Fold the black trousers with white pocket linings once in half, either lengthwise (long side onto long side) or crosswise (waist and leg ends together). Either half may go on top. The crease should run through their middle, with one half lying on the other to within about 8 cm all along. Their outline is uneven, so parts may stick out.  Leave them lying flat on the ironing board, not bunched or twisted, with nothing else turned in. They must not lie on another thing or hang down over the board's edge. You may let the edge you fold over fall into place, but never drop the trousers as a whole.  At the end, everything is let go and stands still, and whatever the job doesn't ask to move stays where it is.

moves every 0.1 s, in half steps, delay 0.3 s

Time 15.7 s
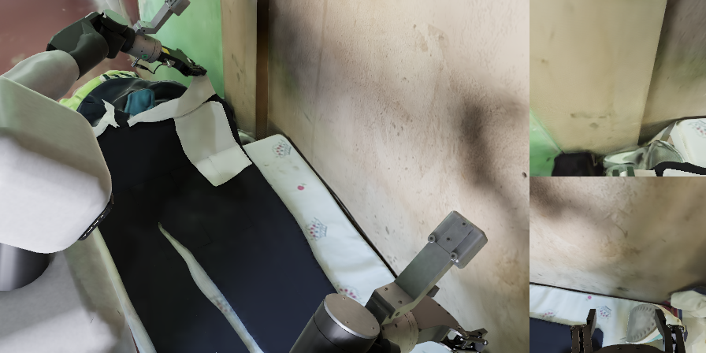C546 R561667355566559547558500419070e493623247 L460720568569564534544501410010e388668467

L540360454504498493492
L549396413
L554420395
L555442382503504504492
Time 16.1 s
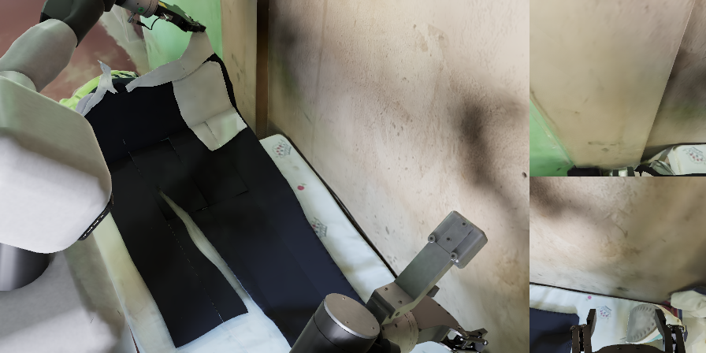C546 R561667355566559547558500419070e493623247 L464692567570562536547499412010e386659467

L557450378
L558456377502504505492
L561456376
L564450373499504497492
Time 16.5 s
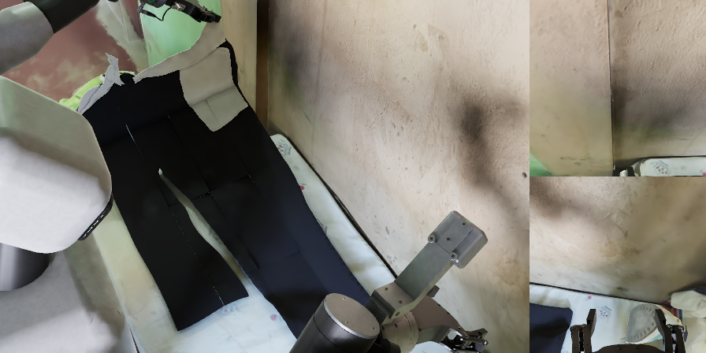C546 R561667355566559547558500419070e493623247 L476677545570561537548499412010e374648463

L566448374498504495492
L566454374497504496492
L571458370496506495492
L573462367495506493492
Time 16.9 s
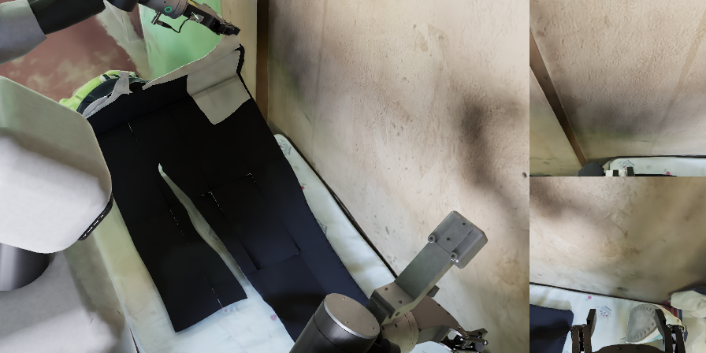C546 R561667355566559547558500419070e493623247 L487670521569562537548498412009e372646462

L574466365493506492492
L574474365492506491492
L575478363492506489492
L572490364492506491492
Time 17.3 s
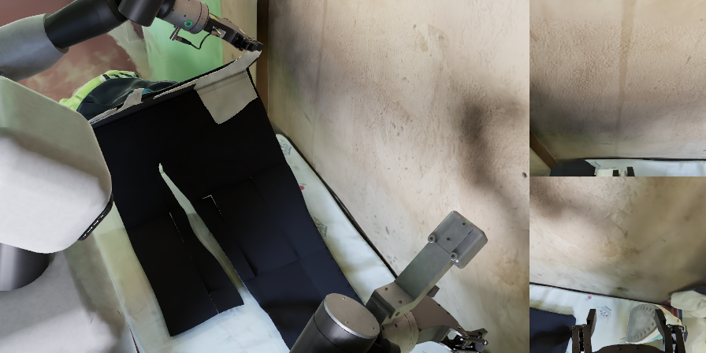C546 R561667355566559547558500419070e493623247 L500665496570563534548493413009e383657467

L570498363487506490492e585508509
L568510364487504490492e580500504
L564516371491504492492
L562532370494506494492
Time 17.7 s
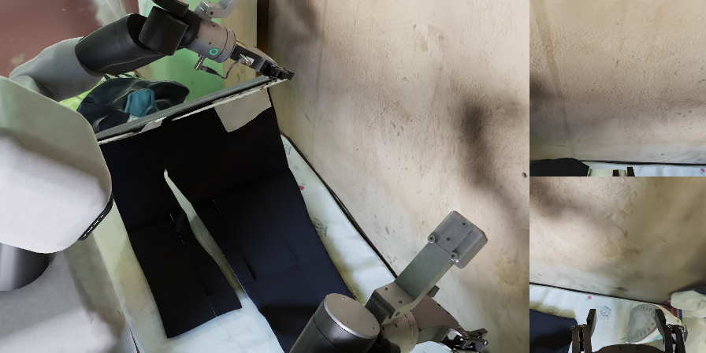C546 R561667355566559547558500419070e493623247 L515664469574561527547482413009e402666469

L561544371497504496492
L555558377e580464492
L553566385
L548580394
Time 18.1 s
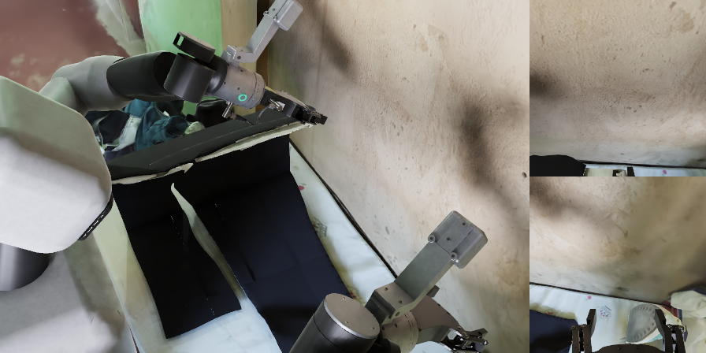C546 R561667355566559547558500419070e493623247 L527671444577560524546475415009e419666468

L545592399
L540604408
L537610413
L532622422e559528455
